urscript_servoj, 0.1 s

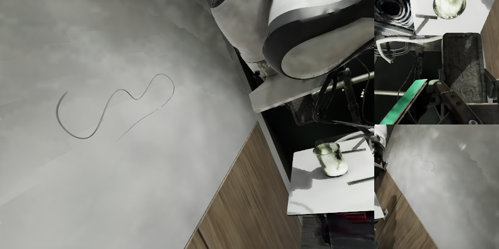R joints -45 -78 76 -153 33 104 75, 309 40 269, -3 -63 -77, 100 3 -6, 50. Camera 239 607 434, 58 -79 -18, -77 -47 -44
servoj([-0.7786, -1.3664, 1.3309, -2.6665, 0.5748, 1.8080, 1.3159])
rq_move(111)

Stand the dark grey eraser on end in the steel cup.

servoj([-0.7695, -1.3518, 1.3860, -2.7134, 0.6527, 1.8449, 1.3487])
rq_move(229)
